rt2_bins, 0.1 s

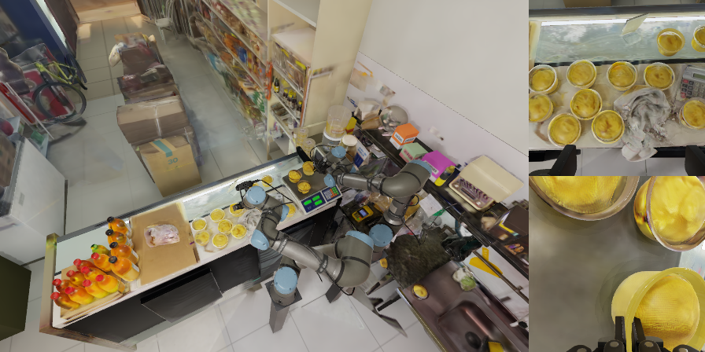R 597 -235 185, 40 18 -90, 84 33 44, 8. L 373 364 425, 48 1 -88, 1 -100 -1, 88. Camera -321 567 1529, 58 -26 -77, -41 -91 0

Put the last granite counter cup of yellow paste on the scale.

0 127 127 128 128 128 128 233 128 128 128 128 128 128 0
